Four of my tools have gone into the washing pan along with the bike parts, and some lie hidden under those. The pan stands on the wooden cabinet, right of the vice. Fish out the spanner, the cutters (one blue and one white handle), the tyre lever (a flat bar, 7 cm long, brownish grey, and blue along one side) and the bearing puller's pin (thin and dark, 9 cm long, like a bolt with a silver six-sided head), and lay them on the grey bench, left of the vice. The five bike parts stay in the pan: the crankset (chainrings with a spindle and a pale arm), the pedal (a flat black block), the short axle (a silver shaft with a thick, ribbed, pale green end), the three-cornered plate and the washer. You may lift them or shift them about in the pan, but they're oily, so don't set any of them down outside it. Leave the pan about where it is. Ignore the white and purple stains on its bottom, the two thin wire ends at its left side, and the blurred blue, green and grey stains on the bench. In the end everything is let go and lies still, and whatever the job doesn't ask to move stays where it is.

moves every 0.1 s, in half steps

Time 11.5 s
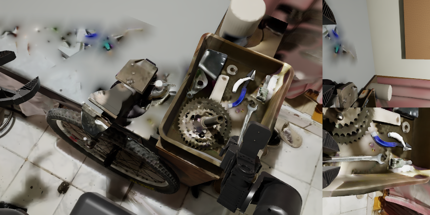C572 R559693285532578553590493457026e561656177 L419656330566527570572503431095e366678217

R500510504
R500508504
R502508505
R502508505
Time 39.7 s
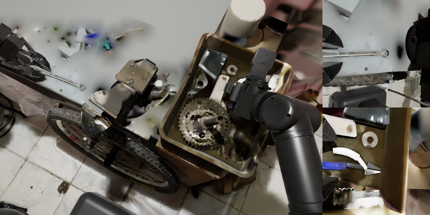C572 R564701327517588544594500465061e561629224 L403708347564571471458500409025e351639287

R502510505
R502510504
R502510504
R504510505
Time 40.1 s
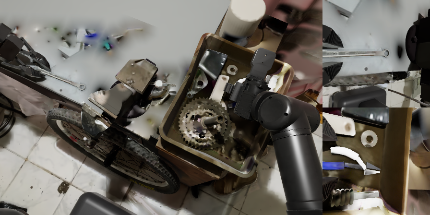C572 R565702328517588544594500465061e560629224 L403708347564571471458500409025e351639287

R502510505
R502508505
R502508504
R502510504
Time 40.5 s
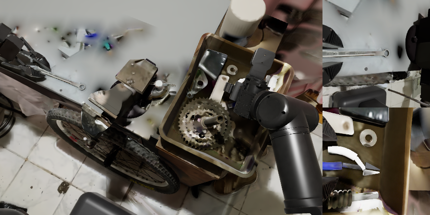C572 R565704329517588544594500465061e559629226 L403708347564571471458500409025e351639287

R502510505500502500500
R502510505
R502508504
R501506502501500502460
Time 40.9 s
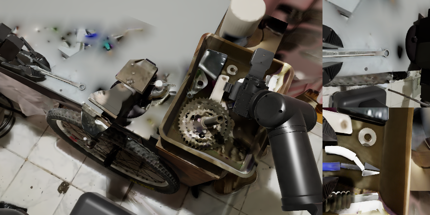C572 R565705330517588544594500465057e558630226 L403708347564571471458500409025e351639287

R501502502501500502460
R502500499500502500460
R502500499500502500460
R500500500500500500460
